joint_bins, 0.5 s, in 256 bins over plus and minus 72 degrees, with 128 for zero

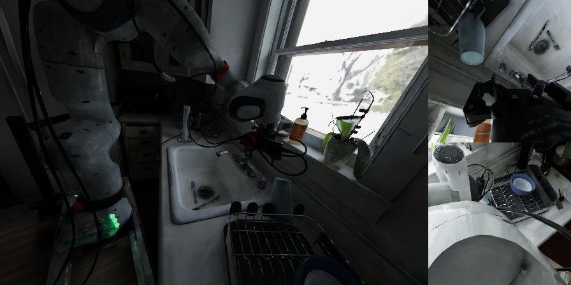R joints -22 2 -3 -126 17 143 -58, 555 -230 215, 31 5 -95, -35 93 -7, 87. Camera 46 -508 528, 58 69 -43, 80 -59 12

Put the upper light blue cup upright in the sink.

106 130 123 126 189 105 52 255
